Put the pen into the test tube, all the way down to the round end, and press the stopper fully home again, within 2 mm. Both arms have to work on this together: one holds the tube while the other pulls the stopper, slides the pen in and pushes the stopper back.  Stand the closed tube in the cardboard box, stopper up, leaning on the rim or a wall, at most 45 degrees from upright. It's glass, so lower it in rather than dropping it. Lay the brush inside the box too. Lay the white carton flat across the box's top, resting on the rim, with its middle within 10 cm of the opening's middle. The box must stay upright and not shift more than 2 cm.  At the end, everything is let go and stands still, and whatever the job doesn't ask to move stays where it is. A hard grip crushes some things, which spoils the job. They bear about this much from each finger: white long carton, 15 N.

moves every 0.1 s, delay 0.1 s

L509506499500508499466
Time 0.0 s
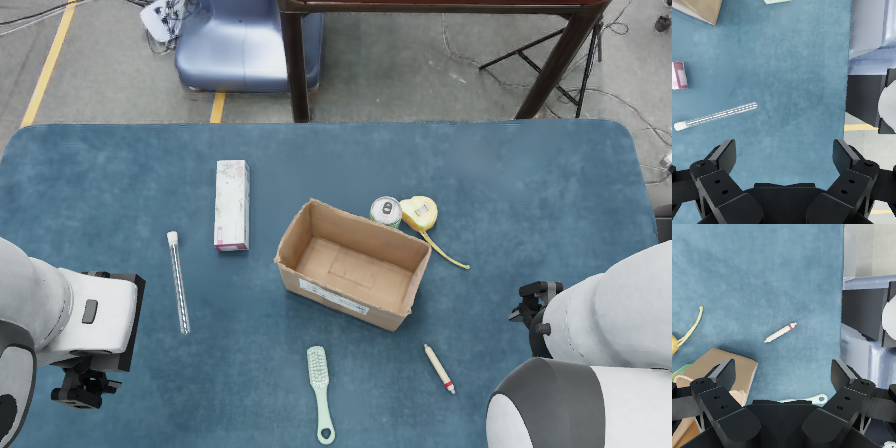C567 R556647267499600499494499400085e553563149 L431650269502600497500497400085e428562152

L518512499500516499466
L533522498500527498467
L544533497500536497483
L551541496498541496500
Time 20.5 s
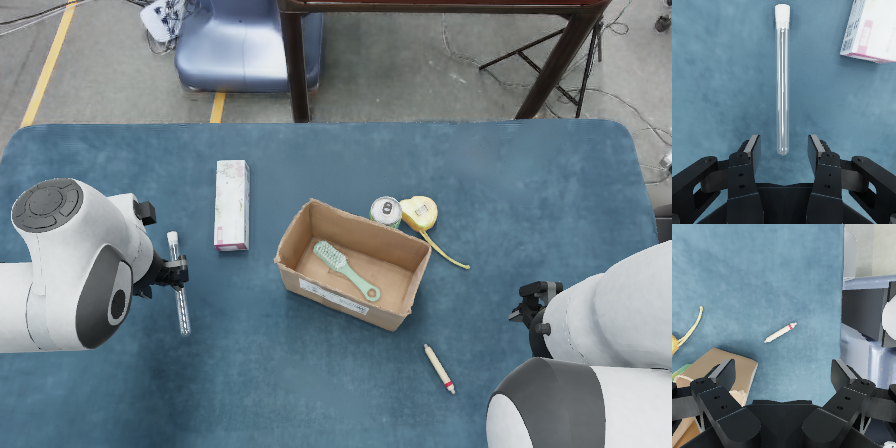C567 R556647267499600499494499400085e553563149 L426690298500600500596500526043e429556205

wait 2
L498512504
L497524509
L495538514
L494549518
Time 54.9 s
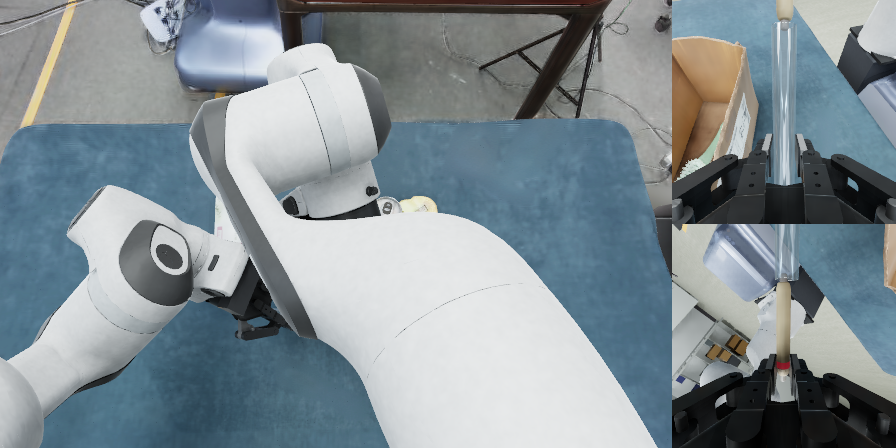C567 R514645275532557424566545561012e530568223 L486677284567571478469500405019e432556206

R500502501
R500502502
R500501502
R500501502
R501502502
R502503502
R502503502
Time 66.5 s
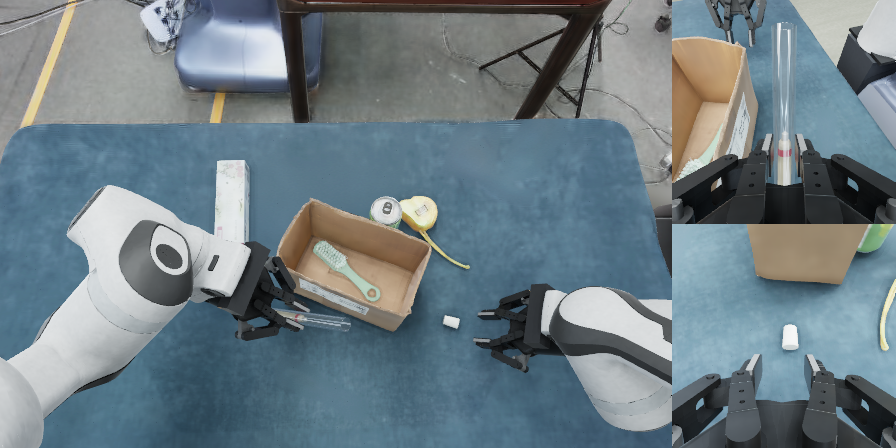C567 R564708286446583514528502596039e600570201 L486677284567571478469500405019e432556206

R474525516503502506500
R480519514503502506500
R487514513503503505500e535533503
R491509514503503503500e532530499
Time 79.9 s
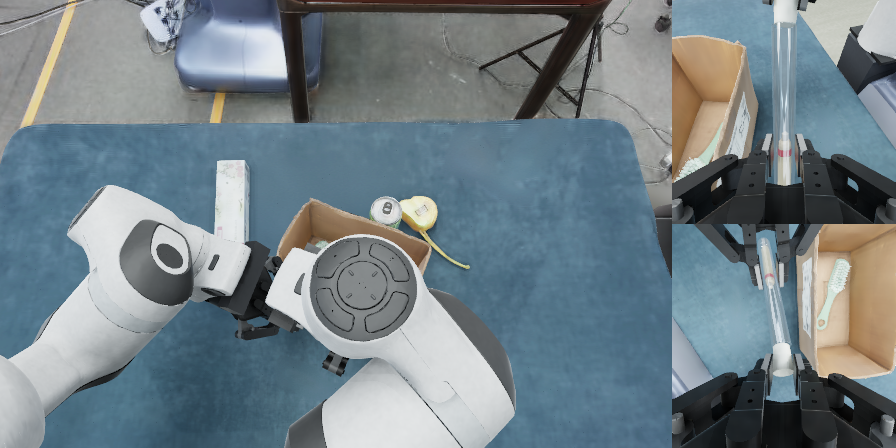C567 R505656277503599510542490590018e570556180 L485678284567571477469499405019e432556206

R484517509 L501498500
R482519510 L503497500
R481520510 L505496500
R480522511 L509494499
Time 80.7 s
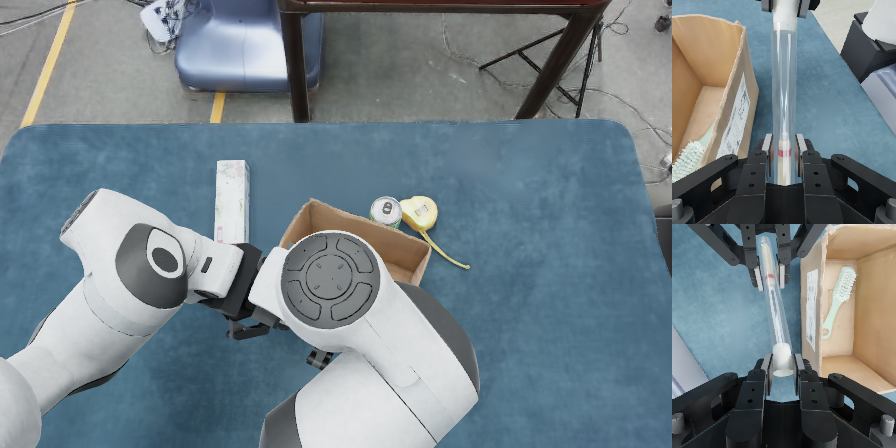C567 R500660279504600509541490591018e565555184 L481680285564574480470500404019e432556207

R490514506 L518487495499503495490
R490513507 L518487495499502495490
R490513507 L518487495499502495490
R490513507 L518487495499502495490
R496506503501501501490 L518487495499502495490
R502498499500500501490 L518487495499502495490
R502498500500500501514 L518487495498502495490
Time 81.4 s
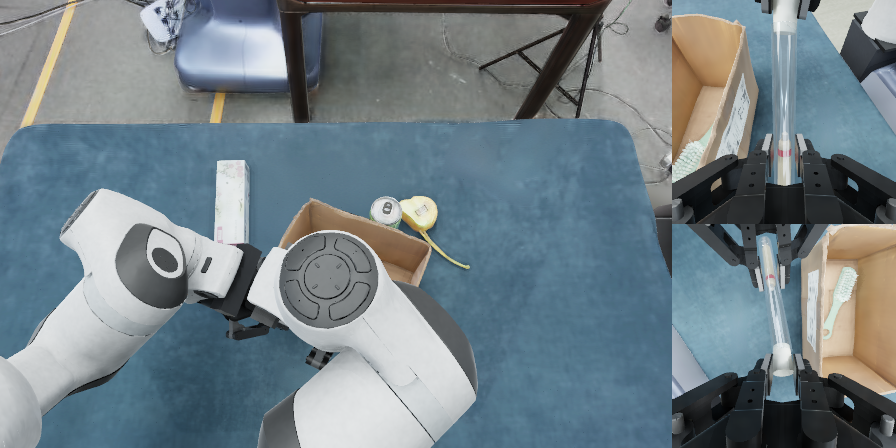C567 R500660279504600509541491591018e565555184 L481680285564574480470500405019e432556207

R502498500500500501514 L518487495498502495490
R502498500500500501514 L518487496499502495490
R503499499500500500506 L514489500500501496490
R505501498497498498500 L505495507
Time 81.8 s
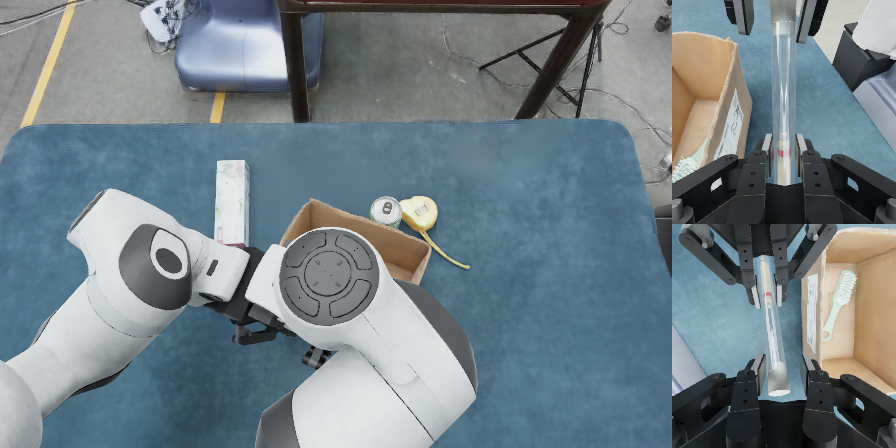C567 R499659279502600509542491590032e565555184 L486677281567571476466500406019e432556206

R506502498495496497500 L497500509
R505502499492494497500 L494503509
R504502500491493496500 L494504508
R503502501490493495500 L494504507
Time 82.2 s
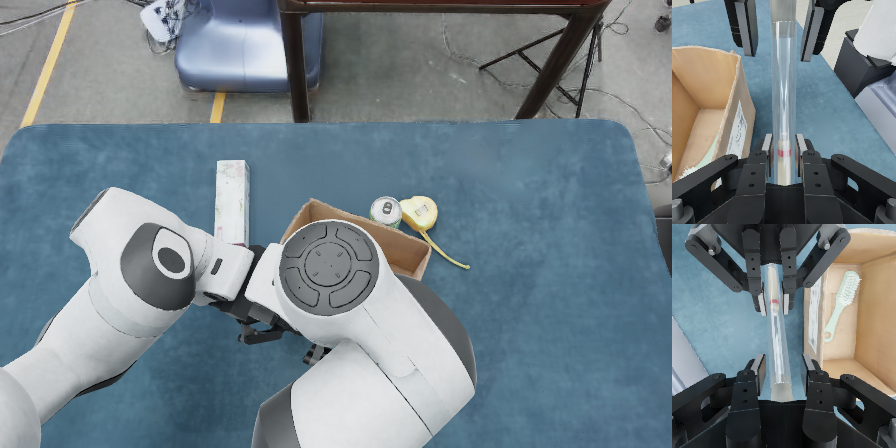C567 R499658279503600505537494593032e564555185 L487676282568570477467501406019e432556205

R503502501490493494500 L496505506
R503503500492495495500 L498505504
R503502500495497496500 L500505502
R504502498496499497500 L501504502
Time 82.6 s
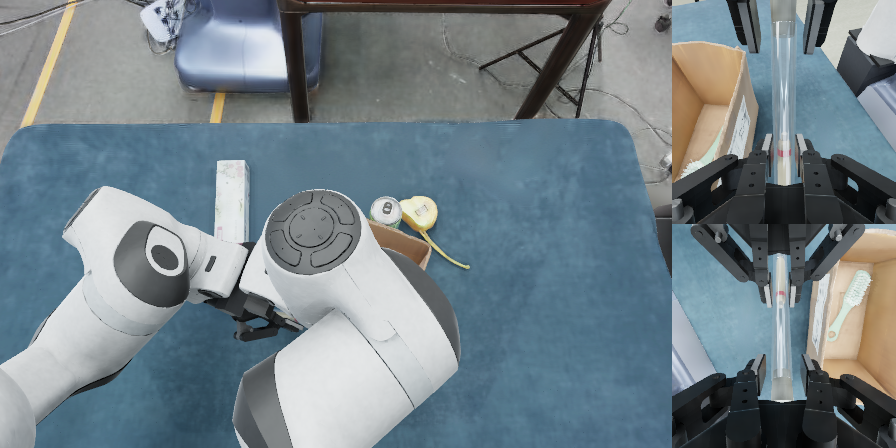C567 R498659280506600500533498595032e561554188 L486676284568570478469500405019e432556206

R506501497497499498500 L501503501
R506501496497499498500 L501502501
R505500497
R503500498
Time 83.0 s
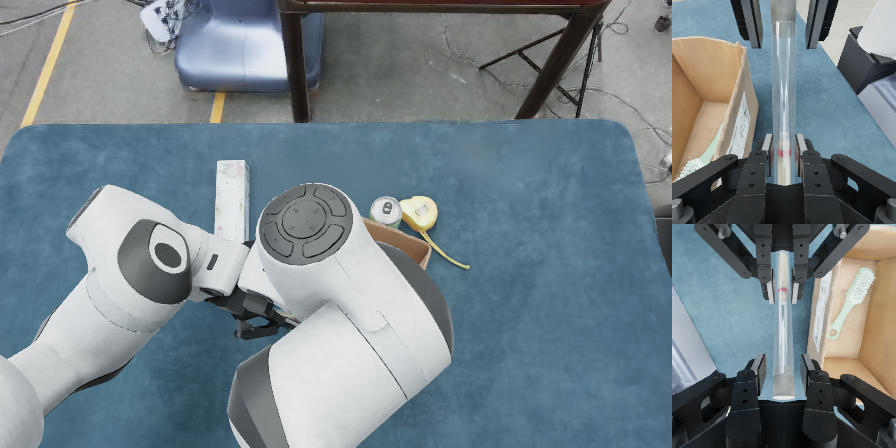C567 R499659280508600497532500595032e560554189 L485677284567570478469500405019e432556207

L501499499
L501499499
L501499499
L501499499
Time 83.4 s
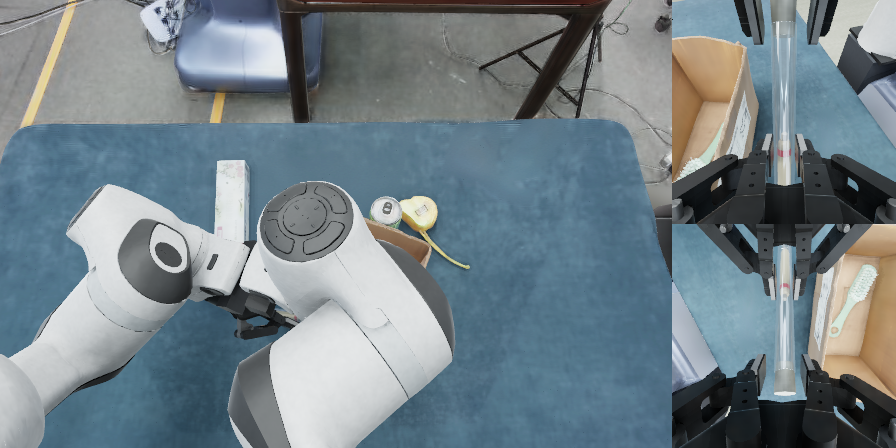C567 R500659279508600497532500595032e560554189 L485677284567570478468500405019e432556207

L501499499
hold
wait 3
R500500500500500500467
R500500500500500500467
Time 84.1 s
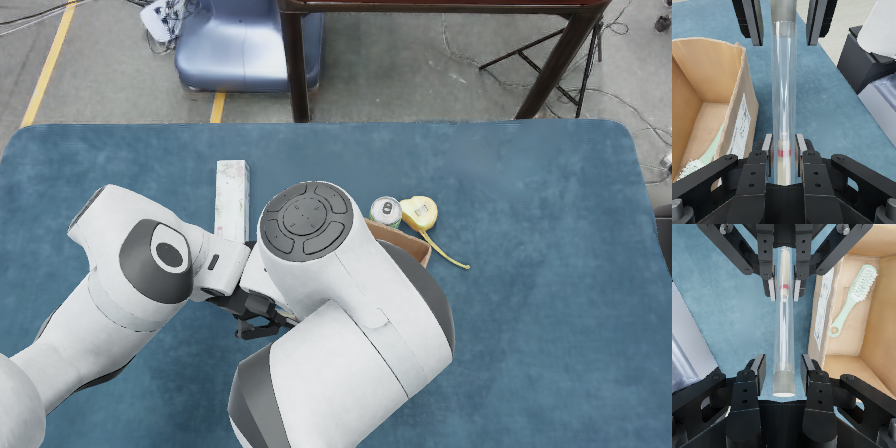C567 R500659279508600497532500595031e560554189 L486677284567570477468500405019e432556207

R500500500500500500470
R500501500500500500482
R500501500500500500481
R500501500500500500481
L500499499500499500524
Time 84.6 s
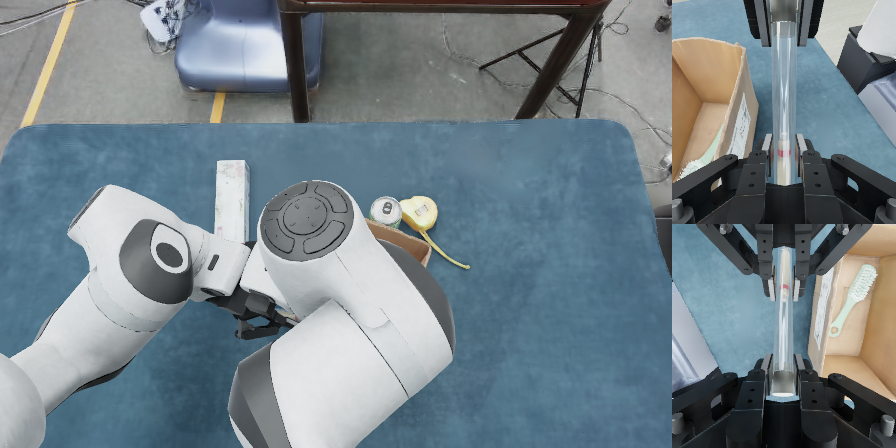C567 R500659279508600497532500595019e560554189 L486677284567570477468500405019e432556207

L500499499500499500524
L500499499500499500524
L500499499500500501515
L490490502
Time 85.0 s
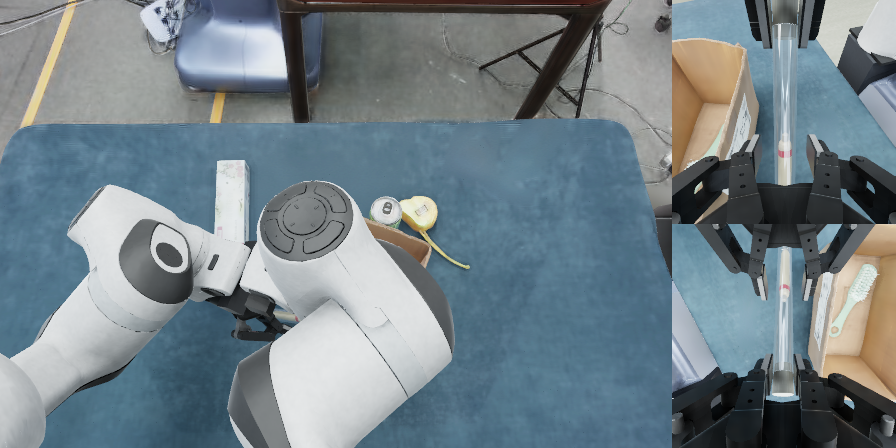C567 R500659279508600497532501595019e559554190 L486677284568570478468501405043e432556206

L481481505
L465477516501505504500
L452475524502511508500
L443487537505521514500
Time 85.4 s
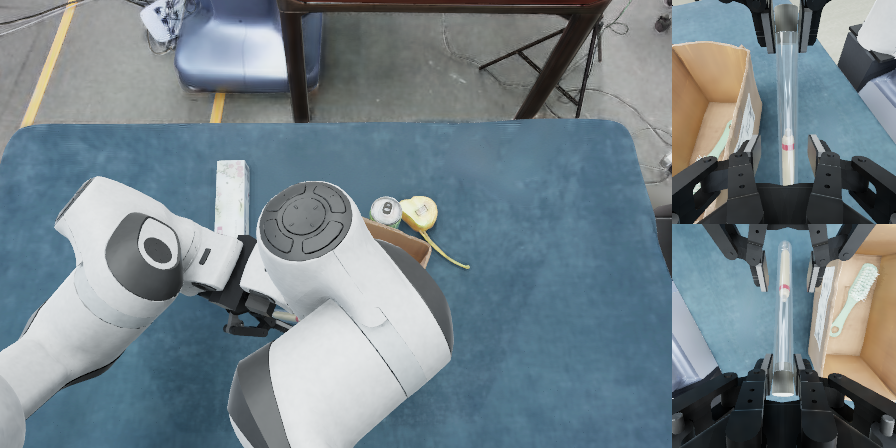C567 R500659279509600496532501595019e559554190 L480672287565573478465503407043e431556206

L440502547507529519500
R502484502499498498490 L442516554510535521500
R504470504498496495490 L443528558511539522500
R508446506497493490490 L442535560513540522500
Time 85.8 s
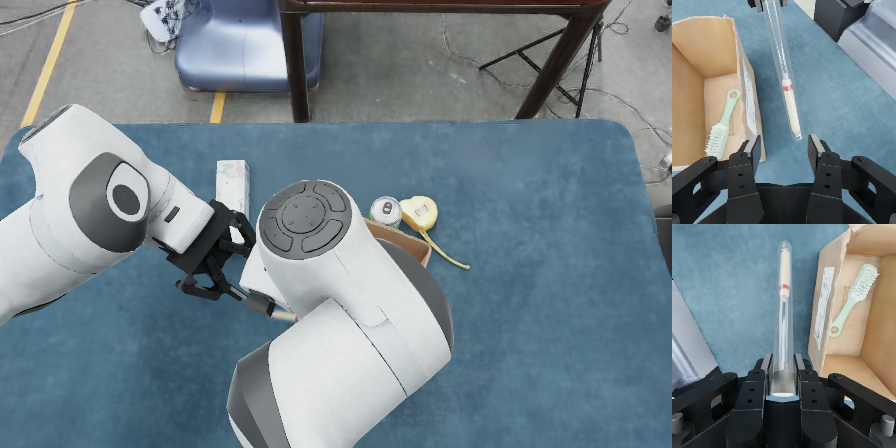C567 R500657280510599495530501595019e559554190 L464669300543586474439507421043e432558211

R511428510496490485490 L441535560514540521500
R521419519497487481490 L439532562517540519500
R529419529497486477490 L437528562519539517500
R544438544498485475490 L437525560520539514500
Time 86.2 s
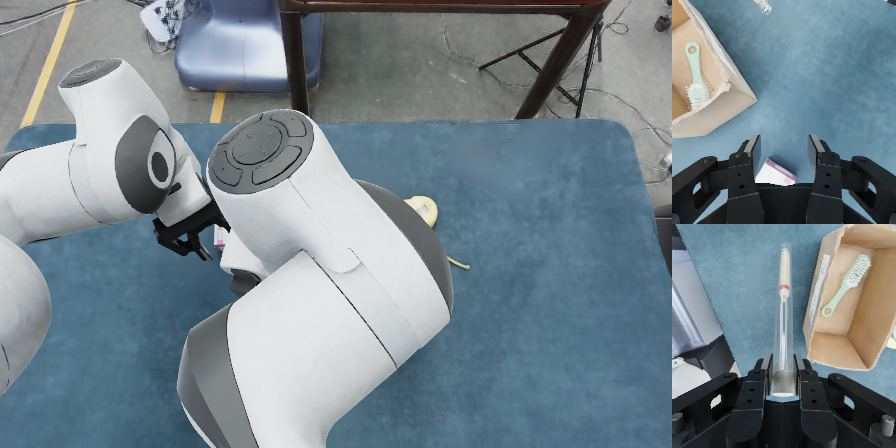C567 R505635282523597493519503598019e558554191 L448678317516597480412505452043e437562222

R554458557498486474490 L438523558520538511500
R560481564498487474490 L446520548517532509500
R564495567498489475490 L454518538513526507500
R556500557498492479490 L469514523507517506500
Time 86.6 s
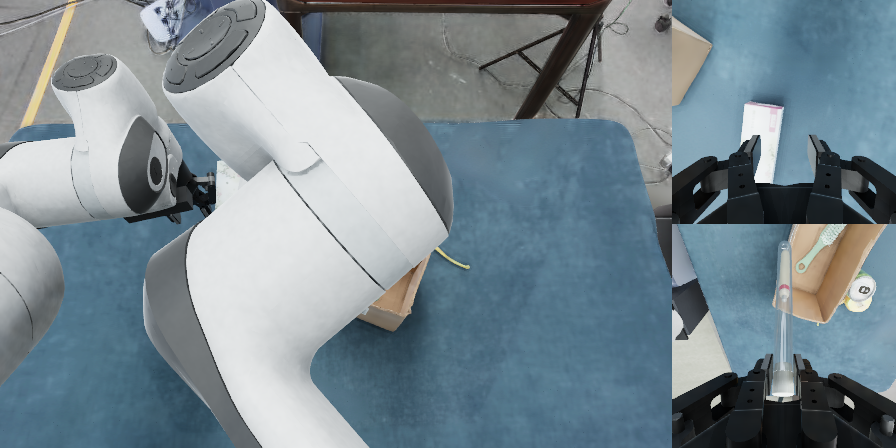C567 R519625298544590498503501600019e552555196 L434682332505600498401504484043e437564227

R547499545499494483490 L481511512503510505500
R529496529500496489490 L489509505500505505500
R517494518502497493490 L492508503499504504500
R509493511502498495490 L491508502499503504500
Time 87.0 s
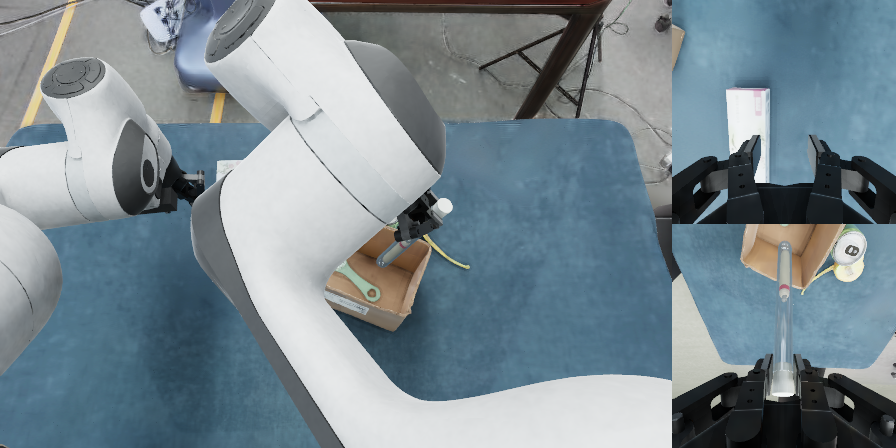C567 R528626308554584498499503600019e546557202 L432683334504600501401504491043e437565228

R508493508503499496490 L490508502499503504500
R508493507503499496490 L490507502499502503500
R508494506503499496490 L493506502
R506496505502500497490 L496503503
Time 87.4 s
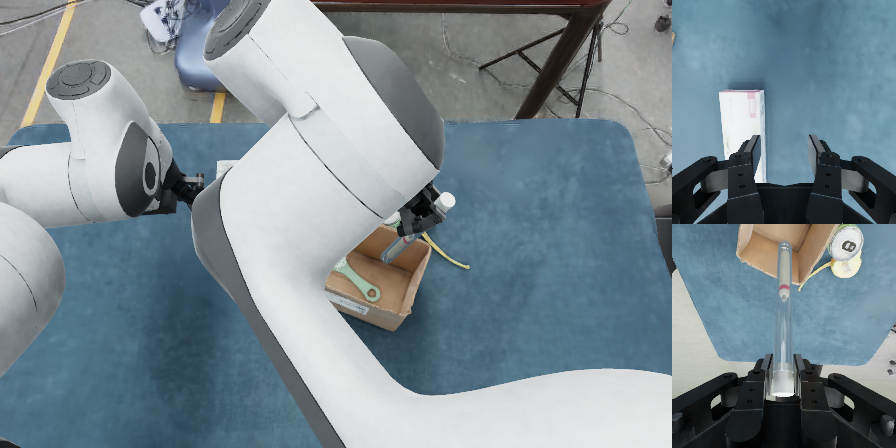C567 R530625309556583500498502600019e546557203 L429684334501600500400501493043e437566229

R503498503 L499501503
R502499502 L500499502
L501498501
hold
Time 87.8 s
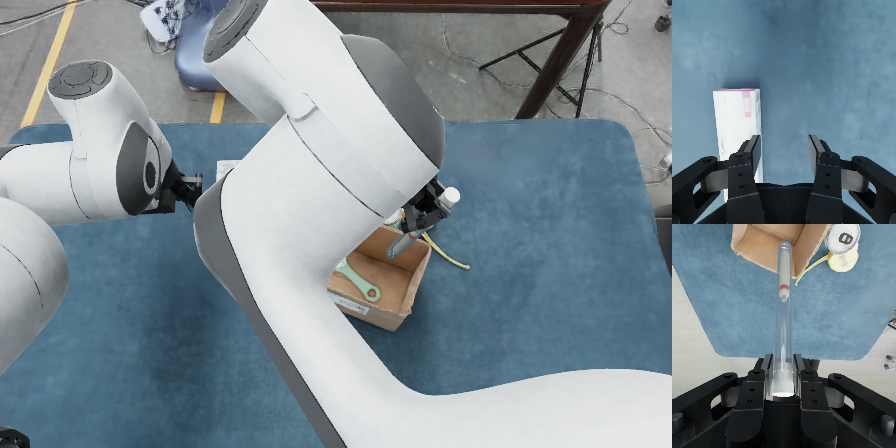C567 R530624310557582501497501600019e546557203 L429685335500600500400500493043e437566230

hold
hold
L500500498
L500500498
L500500498
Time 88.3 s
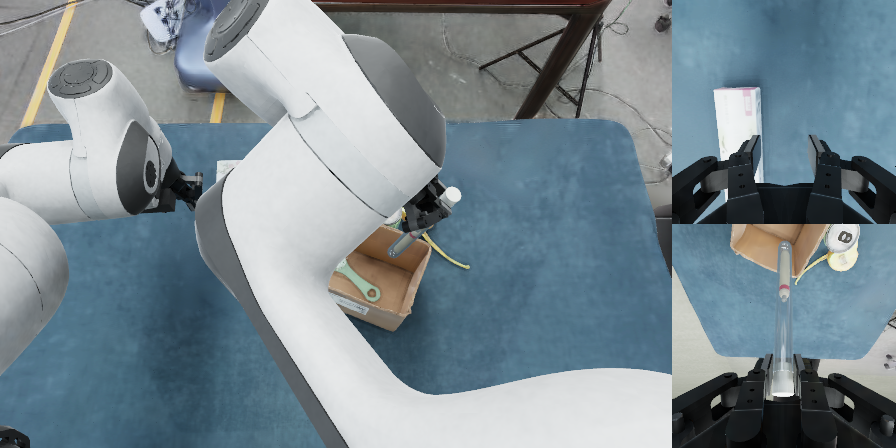C567 R531624310557582501498501600019e546557203 L429685335500600500400500493043e437566230

L500500498
L500500498
L500500498
L500500498
L501500498
L501500498
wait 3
R500513499
R500526499
R500541499
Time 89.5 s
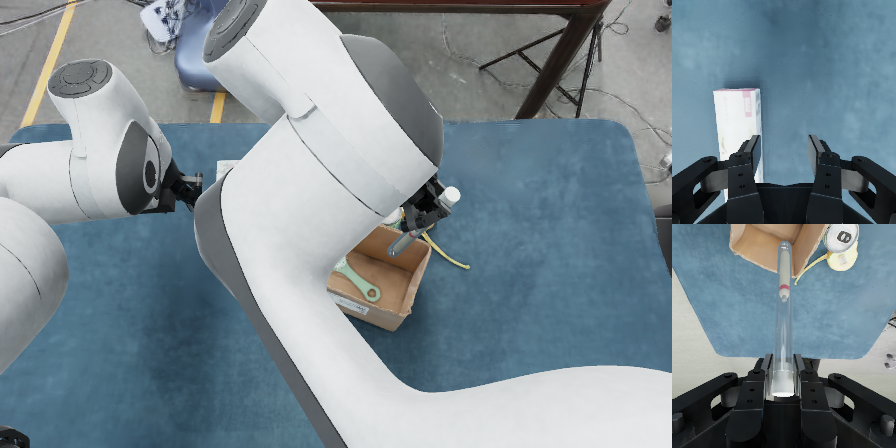C567 R530626310558582501498501600019e545557203 L429685335500600500400500493043e437566230

R501553498
R502559497
R503560496
R503558496
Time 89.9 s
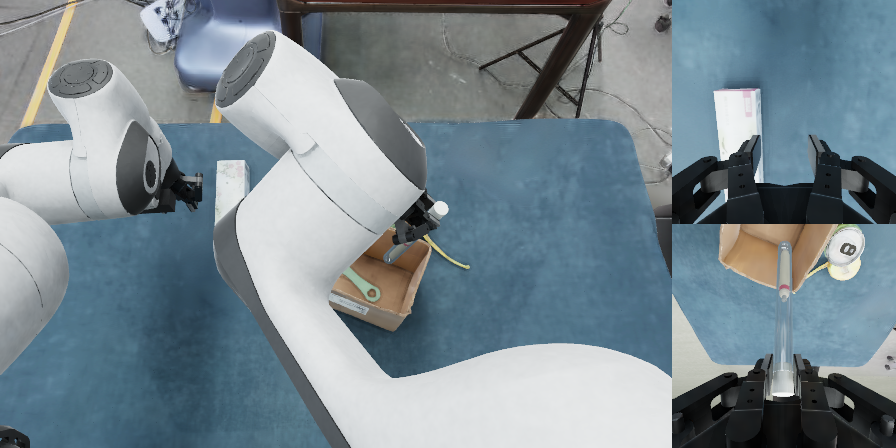C567 R530641311558581501498501600019e543558206 L429685335500600500400500493043e437566230

R504557496
R504555496
R504555496
R505547496
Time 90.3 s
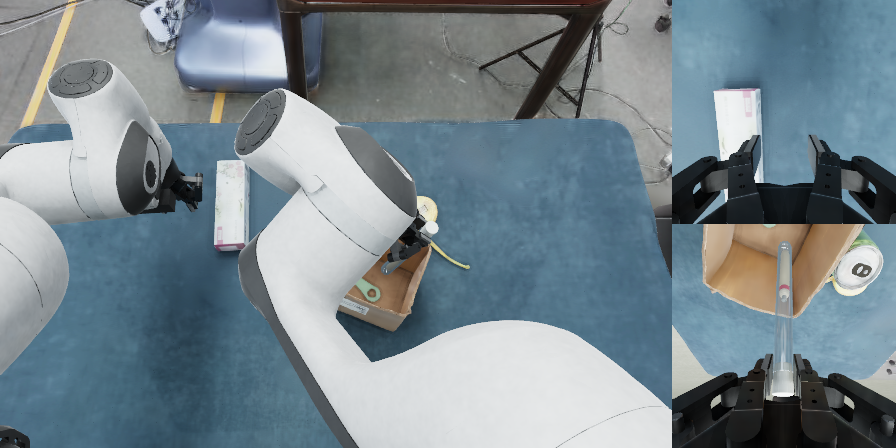C567 R531658311558581501498501600019e539559209 L429685335500600500400500493043e437566230

R507539497
R508529498
R509522499
R509518499
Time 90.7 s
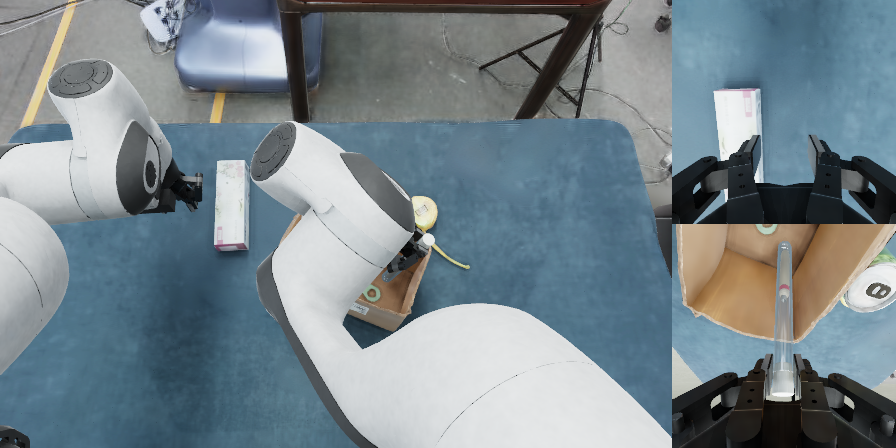C567 R533668312559581500498501600019e537561213 L429685335500600500400500493043e437566230

R509517499
R506512498
R504508497
R501507496
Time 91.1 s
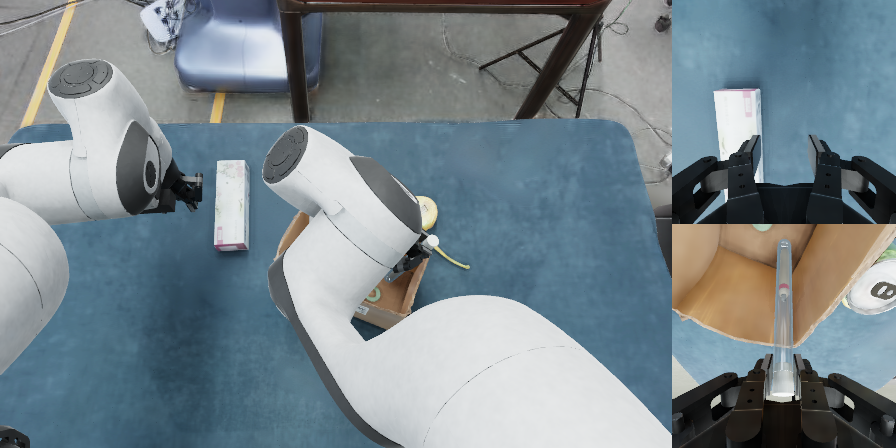C567 R535670312558581500498501600019e536562214 L429685335500600500400500493043e437566230

R501507496
R501507496
R501507496
R500507496
R500507496
R500507496
R499507496
R499507496
R498506496
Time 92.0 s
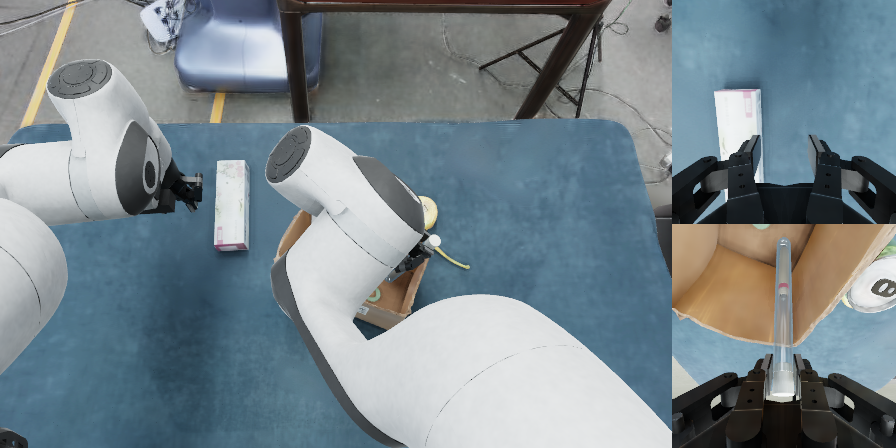C567 R535671312558581500499501600019e536562214 L429685335500600500400500493043e437566230

R498506496
R498506496500499501520 L510502512500500500534
R498506496500499501520 L520505523500500500534
R498506496500499501520 L536509542500500500533
R499505495500499501511 L547514560500500501520
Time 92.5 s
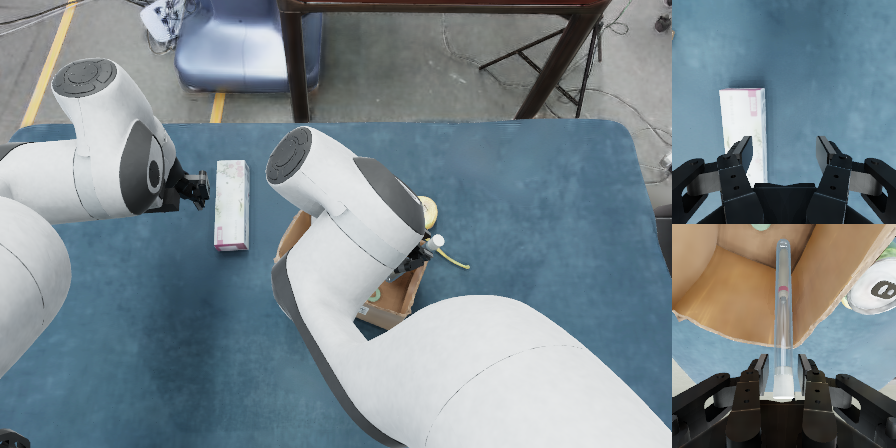C567 R535672312558582501498501600038e536562214 L433684337501600501400501493070e439568232

R493491497 L546518563499500501507
R486478499 L540522560
R481463499501500502500 L524520544
R479451496500501503500 L510516530
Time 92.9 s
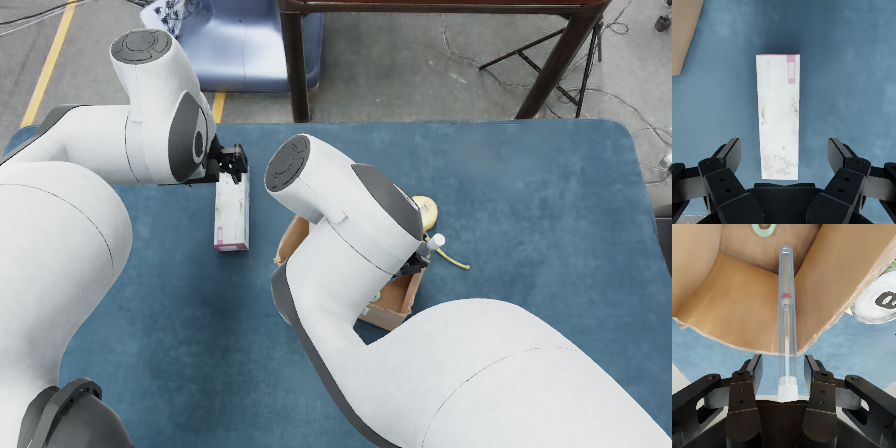C567 R533671312557582502496500600039e537561213 L446687350500600501400500494077e443574239

R501443483499501512500 L502510518
R523440471499501522500 L499505512
R549453459498501530500 L498502510
R567466448498500536500 L498502509
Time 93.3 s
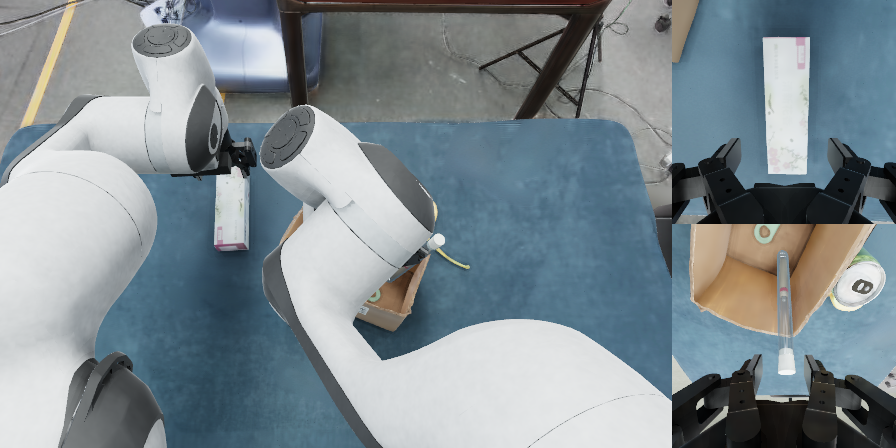C567 R535658310547588501498499600039e547558204 L446688353499600500400499493077e444578243

R568492444499499538500 L498504509
R561514444501498538500 L499506507
R542523453501498532500 L500506505
R526524463501498526500 L500504502
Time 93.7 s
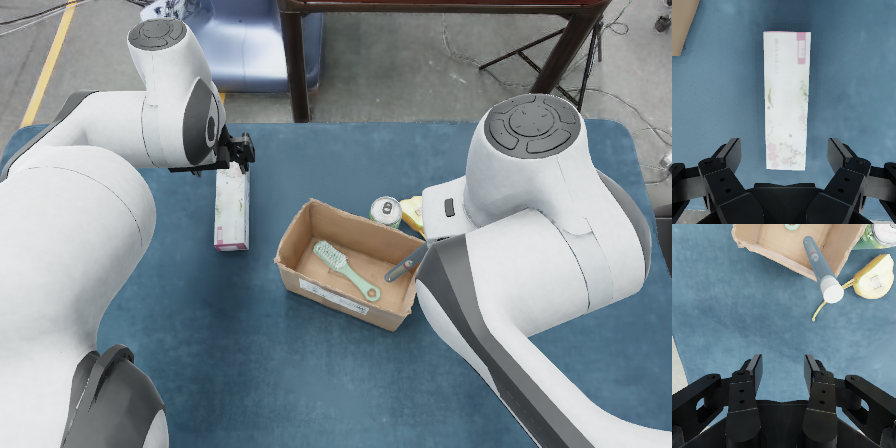C567 R559658298514599499499501600039e567555188 L446689355500600500400500492077e444579245

R508513478501498516500
R497503490501497509500 L500498499
R492497497501497505500 L500496499
R492494499501498504500 L500497498
